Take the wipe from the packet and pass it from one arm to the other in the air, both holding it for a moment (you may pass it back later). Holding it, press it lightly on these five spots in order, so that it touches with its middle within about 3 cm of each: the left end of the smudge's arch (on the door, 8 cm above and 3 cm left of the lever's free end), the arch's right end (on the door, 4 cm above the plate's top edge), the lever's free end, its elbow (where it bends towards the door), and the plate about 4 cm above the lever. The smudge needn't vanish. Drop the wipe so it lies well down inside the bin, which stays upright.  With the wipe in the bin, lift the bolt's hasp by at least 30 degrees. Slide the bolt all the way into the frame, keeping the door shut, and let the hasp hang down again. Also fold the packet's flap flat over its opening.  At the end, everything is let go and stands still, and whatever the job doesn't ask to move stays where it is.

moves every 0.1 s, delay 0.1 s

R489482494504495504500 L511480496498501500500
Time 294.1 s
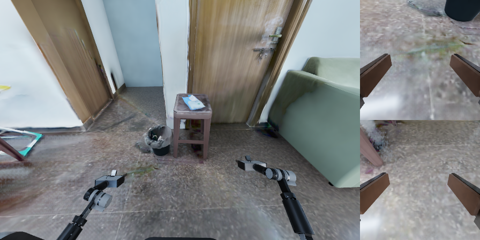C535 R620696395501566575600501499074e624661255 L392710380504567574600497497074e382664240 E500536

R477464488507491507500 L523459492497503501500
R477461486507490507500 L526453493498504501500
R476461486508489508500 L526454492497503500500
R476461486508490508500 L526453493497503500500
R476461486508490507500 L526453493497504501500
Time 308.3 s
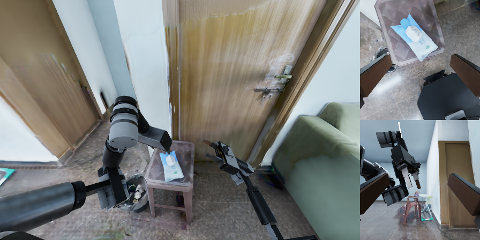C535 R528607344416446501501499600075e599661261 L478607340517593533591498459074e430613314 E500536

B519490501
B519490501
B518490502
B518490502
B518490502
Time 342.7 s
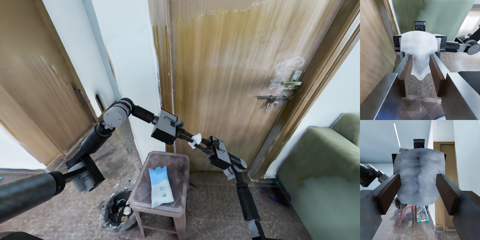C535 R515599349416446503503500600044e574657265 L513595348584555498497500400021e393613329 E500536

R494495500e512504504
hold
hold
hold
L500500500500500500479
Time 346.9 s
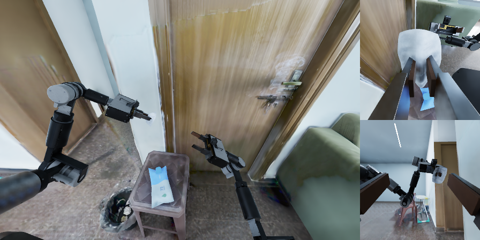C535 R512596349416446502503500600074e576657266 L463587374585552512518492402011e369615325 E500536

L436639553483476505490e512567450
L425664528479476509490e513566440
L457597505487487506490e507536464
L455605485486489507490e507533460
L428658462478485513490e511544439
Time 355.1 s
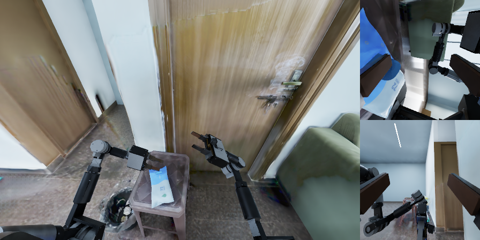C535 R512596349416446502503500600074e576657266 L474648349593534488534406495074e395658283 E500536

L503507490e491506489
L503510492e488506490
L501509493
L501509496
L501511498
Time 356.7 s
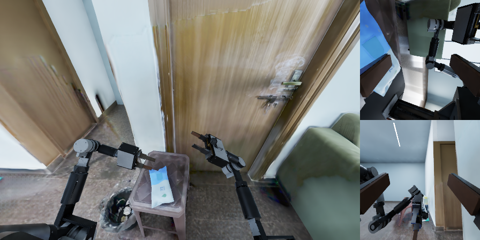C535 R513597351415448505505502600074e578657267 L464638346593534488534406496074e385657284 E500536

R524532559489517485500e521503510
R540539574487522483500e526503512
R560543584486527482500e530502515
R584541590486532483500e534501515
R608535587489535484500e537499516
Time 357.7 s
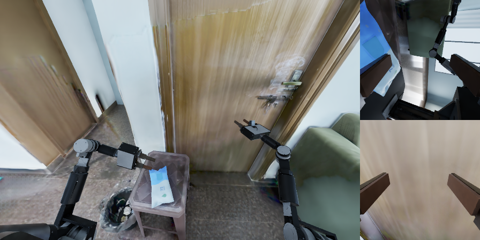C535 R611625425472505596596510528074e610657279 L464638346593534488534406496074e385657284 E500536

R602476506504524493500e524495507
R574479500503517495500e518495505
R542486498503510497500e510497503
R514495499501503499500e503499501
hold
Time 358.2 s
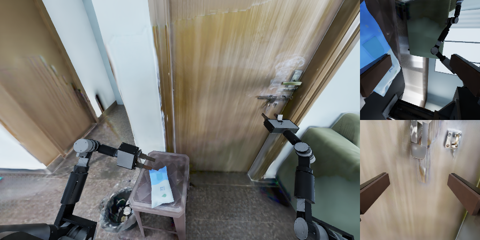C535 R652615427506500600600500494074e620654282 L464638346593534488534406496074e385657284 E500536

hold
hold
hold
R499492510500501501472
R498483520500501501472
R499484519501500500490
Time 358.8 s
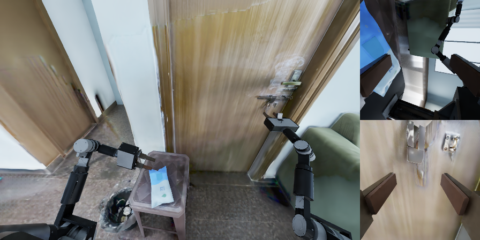C535 R653613430507500600600500493053e619653285 L464638346593534488534406496074e385657284 E500536

R500489515
R500495508500500500466
R500499502500500500467
R500500500500500500488
R500500500500500500493
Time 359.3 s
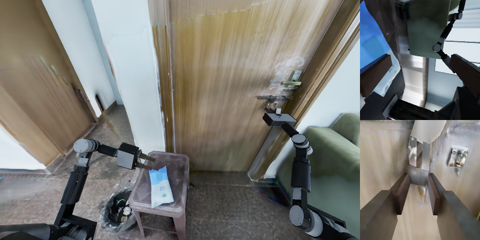C535 R652609435507499600600500493022e619649291 L464638346593534488534406496074e385657284 E500536

R500501500500500500493
R500501500500500500493
R499499494
R499497488
R499498490
R499497491
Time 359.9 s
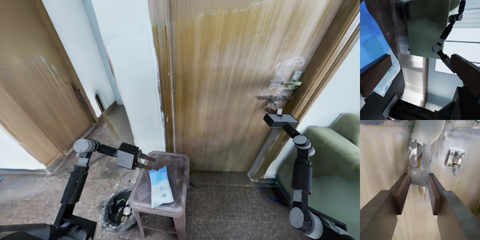C535 R652608432507500600600499493022e619650289 L464638346593534488534406496074e385657284 E500536

R499495489
R499494488
R499496492
R499493490
R498488484
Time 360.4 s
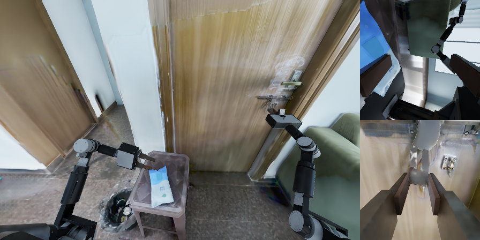C535 R652606426507500600600499493022e618652287 L464638346593534488534406496074e385657284 E500536

R505492489
R511497496
R508499498
R509500499
R513500500
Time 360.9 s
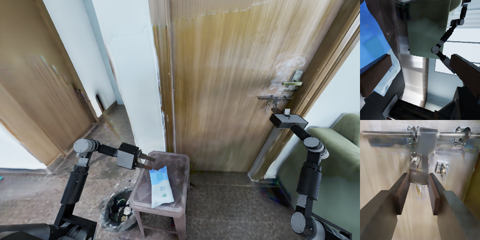C535 R654602424507499600600500493022e619651287 L464637347593534488534406496074e384656285 E500536

R512500500
R512500499
R514500499
R510500499
R507500499
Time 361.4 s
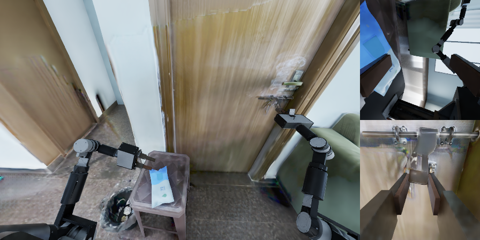C535 R660602423507499600600500493022e624650287 L464637347593534488534406496074e384656285 E500536

R509500500
R506503503
R501505505
R500507508
R500509510
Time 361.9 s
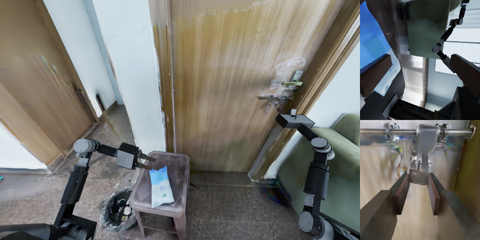C535 R663602424507499600600500493022e625650287 L464637347593534488534406496074e384656285 E500536

R500506507
R500505508
R501506511
R500504507
R500503507
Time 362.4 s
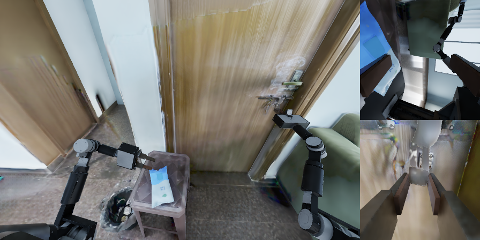C535 R663606430507499600600500493022e626649289 L464637347593534488534406496074e384656285 E500536

R501505511
R501504512
R501502511
R501501506500500500519
R500500501500500500519
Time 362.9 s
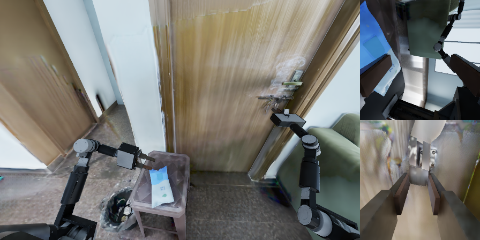C535 R663608435507499600600500493028e626647292 L464637347593534488534406496074e384656285 E500536

R500501500500500500507
hold
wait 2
R499491486
R499483472
R493478464500501500506
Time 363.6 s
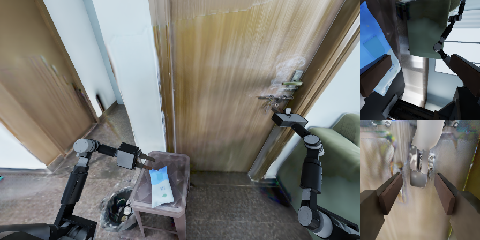C535 R663605431507499600600500493040e626648291 L464637347593534488534406496074e384656285 E500536

R486475459500500500506
R492486477
R499497495
hold
hold
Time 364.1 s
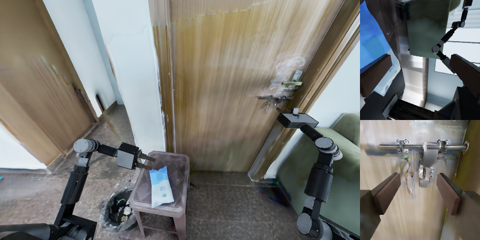C535 R659598419507499600600500493046e624651286 L464637347593534488534406496074e384656285 E500536

hold
hold
hold
hold
hold
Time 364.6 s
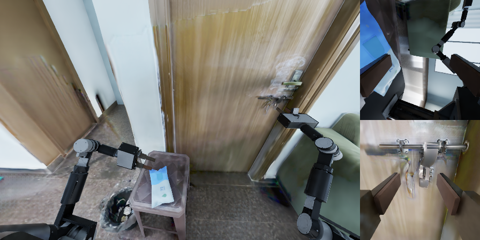C535 R659598419507499600600500493046e623651286 L464637347593534488534406496074e384656285 E500536

hold
hold
hold
hold
hold
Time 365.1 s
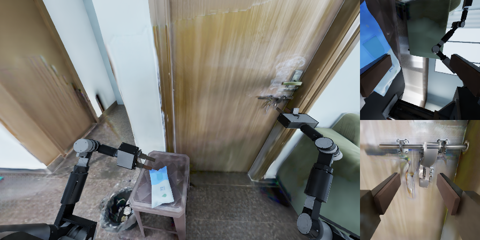C535 R659598419507499600600500493046e623651286 L464637347593534488534406496074e384656285 E500536

done
